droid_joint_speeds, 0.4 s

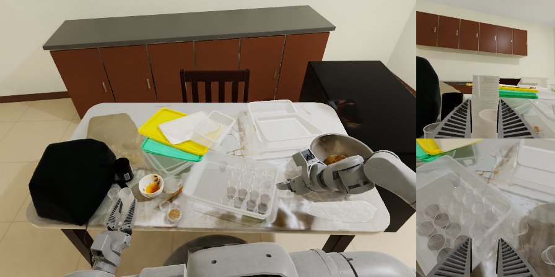R joints -114 -74 32 -134 106 -61 -31, 452 -273 129, 55 21 -81, 35 -94 0, 41. L joints 80 66 79 -79 -34 -79 38, 459 306 100, 96 -25 17, -25 -97 3, 44. Camera -112 41 914, 73 -5 -68, -9 -100 -3

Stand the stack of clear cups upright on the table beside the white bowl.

[0.00, 0.00, 0.00, 0.00, 0.00, 0.00, 0.00, 0.66, 0.18, -0.17, -0.25, 0.18, -0.21, 0.00, -0.35, 0.67]
